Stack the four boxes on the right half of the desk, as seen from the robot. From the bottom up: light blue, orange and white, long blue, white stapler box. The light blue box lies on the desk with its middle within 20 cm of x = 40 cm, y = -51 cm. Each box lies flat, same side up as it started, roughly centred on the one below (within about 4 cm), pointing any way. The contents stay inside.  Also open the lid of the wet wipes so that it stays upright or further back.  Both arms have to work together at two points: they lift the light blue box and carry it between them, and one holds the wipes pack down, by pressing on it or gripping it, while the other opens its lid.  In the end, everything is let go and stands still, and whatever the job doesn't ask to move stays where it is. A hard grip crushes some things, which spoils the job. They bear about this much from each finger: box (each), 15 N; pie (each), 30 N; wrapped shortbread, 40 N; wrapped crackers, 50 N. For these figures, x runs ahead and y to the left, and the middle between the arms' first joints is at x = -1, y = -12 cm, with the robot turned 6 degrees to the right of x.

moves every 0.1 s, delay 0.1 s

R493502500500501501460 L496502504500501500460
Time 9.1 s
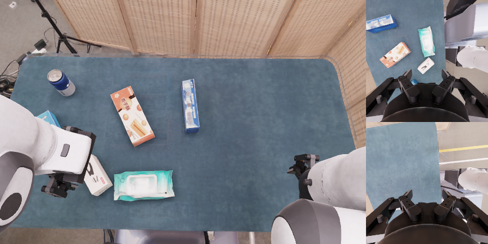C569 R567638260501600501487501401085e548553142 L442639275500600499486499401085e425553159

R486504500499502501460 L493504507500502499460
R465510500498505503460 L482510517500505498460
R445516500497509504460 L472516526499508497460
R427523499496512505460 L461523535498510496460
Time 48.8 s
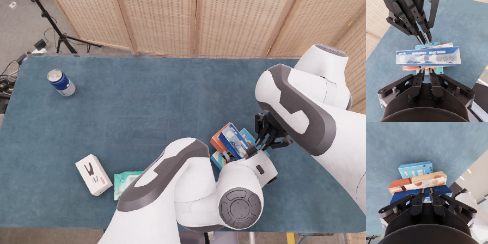C569 R565674298480590462555478419014e560556220 L545675283521590538555521419014e460551208

R459472525503499503500 L443469505493497495500
R436480525504501504500 L426479508490498494500
R420487525504502504500 L415486509489499493500
R412496523504503504500 L409494506488500492500
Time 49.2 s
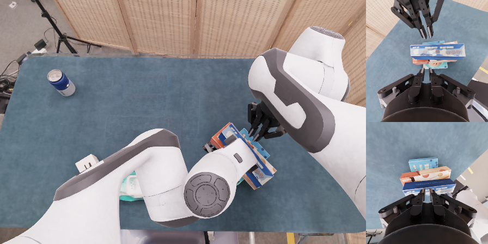C569 R555666303479591464556481419014e558555219 L531667286525591534559514420014e442547209

R411502522505503504500 L409499502487500491500
R413510520506504505500 L411505497487500490500
R414516519506504505500 L414510493487500490500
R415523515505505505500 L416513490487501490500
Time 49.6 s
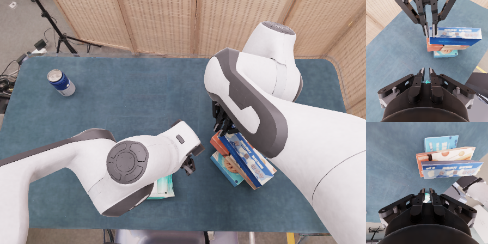C569 R528665306476592467556485418014e552555219 L503668290530592525561502421014e419547210

R415527512505505504500 L417515488488501489500
R415528508504504504500 L419515487489500489500
R414528505504504504500 L420514485489500488500
R414527502504504505500 L420514483490500489500
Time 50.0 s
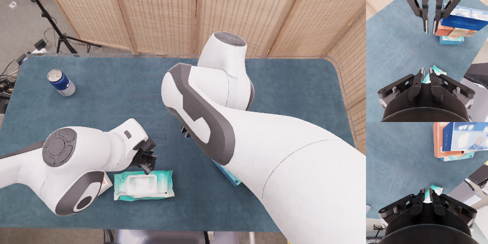C569 R503671307474592471554489417014e546557222 L477674289536592514562488422014e397552206

R413526500505505505500 L420514482491500489500
R414525497504505505500 L420514481492500489500
R414525494504505505500 L420514479493500490500
R415524492504504505500 L420515477494500491500
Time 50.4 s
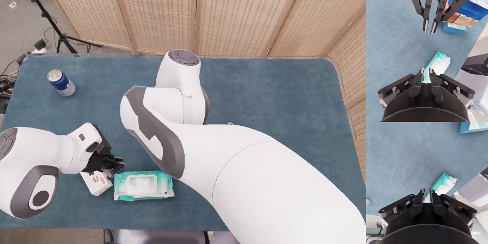C569 R478678303472593475553493415014e539560224 L452680284543590505561475425014e382560194

R415524491504504505500 L419515477494500493500e478528450
R418523490503504504500 L420514477495500494500e485524456
R421522491502504504500 L422514478496500495500
R431519494502504504500 L432512481497500497500
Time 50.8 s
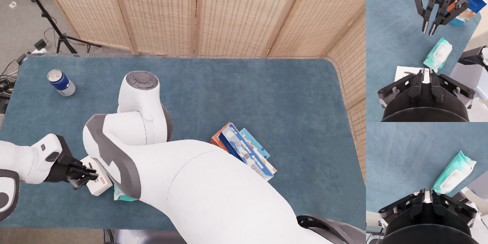C569 R454684295470593478552496415014e531564226 L430685276550586499559465427014e376567180

R440517498502504504500 L440511482498500498500
R456514504501503504500e485520515 L455507487
R468510508501503503500e490518515 L466505491
R480507513501503503500 L477503496
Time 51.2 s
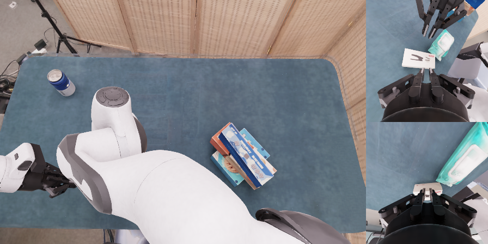C569 R439687289469593479551498414014e525567227 L416688271553585498558462428014e375570173

R488506516501503502500 L483502498
R491505517501502502500 L486501499
R493504516501502502500 L486501499
R493504516501502502500 L486501499
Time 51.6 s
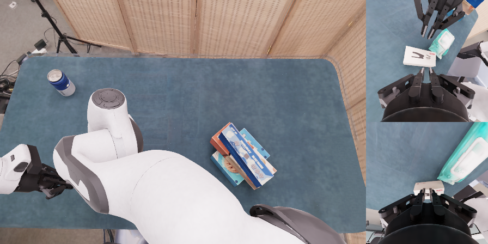C569 R436688289468593479550498414014e524568228 L414688270553584498558462428014e375570172

R493504515501502502500 L486501499
R494504513 L488501500
R495504509 L492501500
R496503505 L497500500
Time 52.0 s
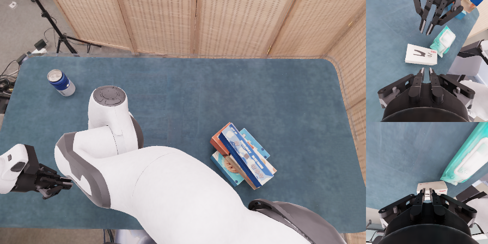C569 R436689293467592480549499413014e524570229 L411689270552585497558462428014e375570172

R498501501
R499499499
R500498498
R501498498
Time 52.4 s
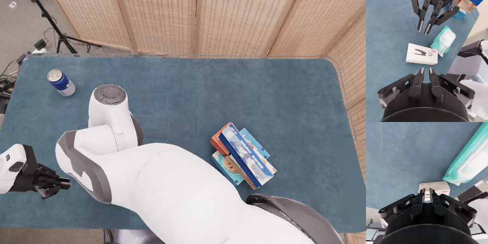C569 R434690294466592480549499413014e524571231 L410689270553585497558462428014e375571172

R502498499
R502498499
R502498499
R502498499
R502498499
R502498499
R502498499
R502499499
R503500498
